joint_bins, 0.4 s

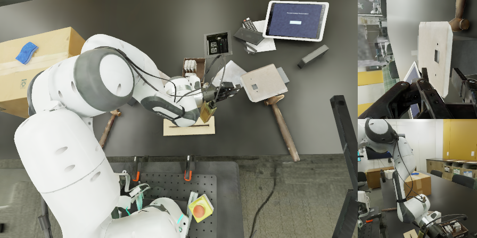R joints 16 52 -24 -121 -103 128 85, 511 -281 147, 29 -90 -31, -10 29 -95, 38. Camera 147 -203 954, 28 20 -94, 3 -98 -20

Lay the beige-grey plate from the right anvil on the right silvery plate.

125 168 132 160 136 92 137 110
